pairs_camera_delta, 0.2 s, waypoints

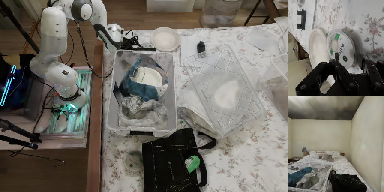R -45 -382 1453, 78 12 62, -58 51 63, 42. Camera 1196, 0 -45 -89

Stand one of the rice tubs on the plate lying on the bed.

position x=+13 y=-1 z=+19 rotation rx=+1.5 ry=-0.5 rz=+0.3 grip=-1
